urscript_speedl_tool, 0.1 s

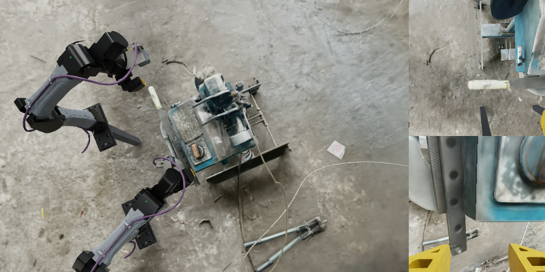R -71 1102 -29, 49 81 33, 72 -58 38, 39. L -235 931 339, 43 88 18, 40 -1 -92, 93. Camera 1962, 0 99 12, 100 0 0

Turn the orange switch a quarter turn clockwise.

speedl(in_tool([0.122, 0.112, -0.028, 0.04, -0.10, 0.20]), a=5) # right
rq_move(145) # right
speedl(in_tool([0.000, 0.000, 0.000, 0.00, 0.00, 0.00]), a=5) # left
rq_move(0) # left
